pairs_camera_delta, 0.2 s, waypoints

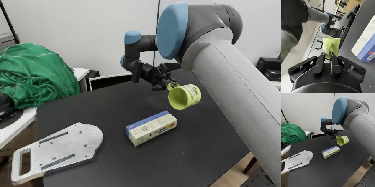R 127 -37 629, 69 44 -57, -26 89 37, 16. Camera 475, 4 -84 -54

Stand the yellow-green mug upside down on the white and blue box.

position x=-3 y=+10 z=-15 rotation rx=+8.6 ry=+15.2 rz=-4.5 grip=-16
